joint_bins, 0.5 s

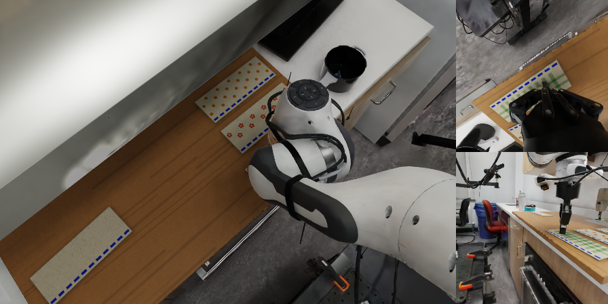R joints 2 1 -21 -138 3 139 13, 470 -157 61, 2 2 -100, 56 83 3, 0. Camera 325 141 907, 28 -26 -93, -68 -73 0

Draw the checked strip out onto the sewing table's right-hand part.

125 131 127 132 131 127 122 0
